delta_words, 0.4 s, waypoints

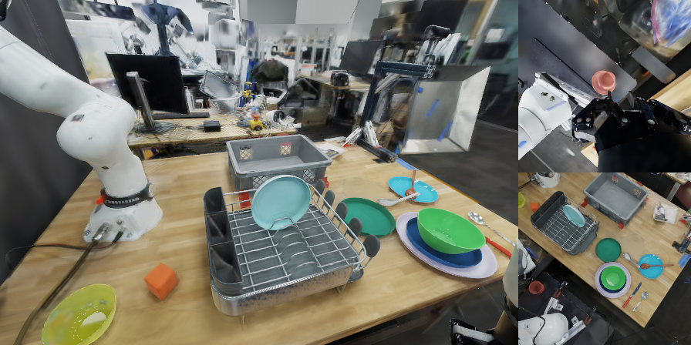R 294 338 48, 22 96 -17, -77 27 57, 44. Camera 528, 1 54 84, 100 -2 0

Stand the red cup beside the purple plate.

R left 3 up 1 near 6 tipaway 1 cw 1 tipleft 1 open 1
